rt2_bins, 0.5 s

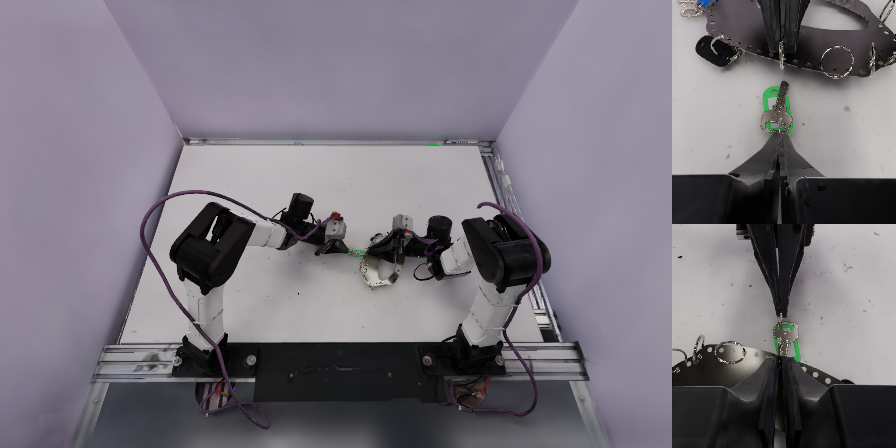R 287 -98 52, 15 98 -13, 99 -15 -2, 2. L 299 -21 33, -11 -92 -37, -99 13 -3, 2. Camera -110 11 854, 52 -1 -86, -1 -100 0

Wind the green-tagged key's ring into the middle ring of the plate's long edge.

0 128 128 128 128 128 128 255 127 118 125 128 128 128 255
